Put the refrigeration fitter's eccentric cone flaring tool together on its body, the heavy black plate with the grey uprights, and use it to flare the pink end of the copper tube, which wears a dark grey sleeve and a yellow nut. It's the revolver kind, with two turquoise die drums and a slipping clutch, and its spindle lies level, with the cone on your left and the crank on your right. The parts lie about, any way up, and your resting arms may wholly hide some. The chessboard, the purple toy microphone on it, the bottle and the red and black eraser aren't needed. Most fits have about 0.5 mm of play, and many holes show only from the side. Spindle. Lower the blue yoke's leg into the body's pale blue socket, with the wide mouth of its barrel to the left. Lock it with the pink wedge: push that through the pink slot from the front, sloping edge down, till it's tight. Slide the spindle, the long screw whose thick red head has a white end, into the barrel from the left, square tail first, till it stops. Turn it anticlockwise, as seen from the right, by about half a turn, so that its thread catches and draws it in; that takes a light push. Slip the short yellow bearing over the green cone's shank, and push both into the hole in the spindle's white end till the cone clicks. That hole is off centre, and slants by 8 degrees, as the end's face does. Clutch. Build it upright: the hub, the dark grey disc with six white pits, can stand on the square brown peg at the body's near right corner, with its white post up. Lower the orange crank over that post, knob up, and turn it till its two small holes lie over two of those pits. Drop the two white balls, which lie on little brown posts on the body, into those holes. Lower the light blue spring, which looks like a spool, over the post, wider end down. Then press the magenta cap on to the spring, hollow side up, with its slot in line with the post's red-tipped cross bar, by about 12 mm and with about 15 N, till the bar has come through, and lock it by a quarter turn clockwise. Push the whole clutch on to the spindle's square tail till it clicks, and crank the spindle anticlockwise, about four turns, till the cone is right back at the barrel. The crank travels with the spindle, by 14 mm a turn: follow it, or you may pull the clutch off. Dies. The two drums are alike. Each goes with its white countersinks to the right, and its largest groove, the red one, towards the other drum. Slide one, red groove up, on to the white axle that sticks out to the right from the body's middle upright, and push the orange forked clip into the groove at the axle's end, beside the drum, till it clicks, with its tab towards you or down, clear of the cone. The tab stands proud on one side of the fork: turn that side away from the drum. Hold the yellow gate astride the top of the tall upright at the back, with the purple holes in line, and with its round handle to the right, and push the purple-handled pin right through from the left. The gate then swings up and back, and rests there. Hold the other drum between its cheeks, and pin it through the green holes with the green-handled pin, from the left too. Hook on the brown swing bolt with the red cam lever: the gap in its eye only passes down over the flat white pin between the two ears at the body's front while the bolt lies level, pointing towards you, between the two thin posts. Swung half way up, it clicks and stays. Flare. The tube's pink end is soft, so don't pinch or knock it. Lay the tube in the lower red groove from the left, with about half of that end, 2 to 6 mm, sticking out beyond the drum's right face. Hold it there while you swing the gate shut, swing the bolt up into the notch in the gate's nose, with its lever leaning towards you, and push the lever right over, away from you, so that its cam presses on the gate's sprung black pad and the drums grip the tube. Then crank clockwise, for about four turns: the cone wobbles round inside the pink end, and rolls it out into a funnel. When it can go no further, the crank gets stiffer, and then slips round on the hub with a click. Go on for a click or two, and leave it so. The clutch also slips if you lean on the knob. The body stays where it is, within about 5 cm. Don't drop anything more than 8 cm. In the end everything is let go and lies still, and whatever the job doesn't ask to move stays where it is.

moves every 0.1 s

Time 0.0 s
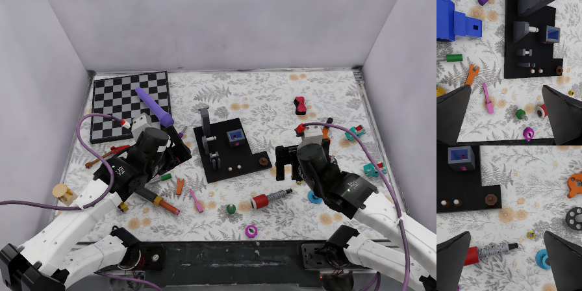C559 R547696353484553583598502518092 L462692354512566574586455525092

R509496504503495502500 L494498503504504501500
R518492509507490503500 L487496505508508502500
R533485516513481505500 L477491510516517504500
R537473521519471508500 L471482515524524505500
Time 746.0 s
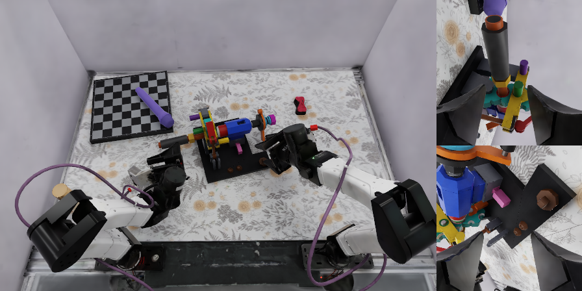C559 R529717371467569565546571447059 L460711370480525595495403524055

R499498501
hold
hold
hold
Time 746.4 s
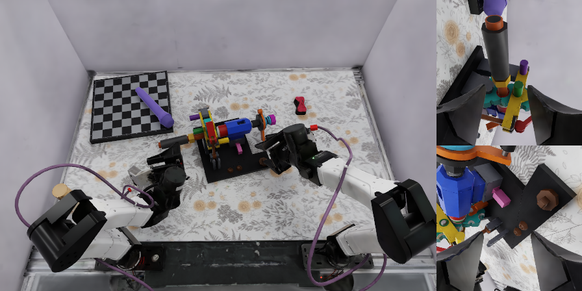C559 R529717371467569565546571447059 L460711370480525595495403524055

done
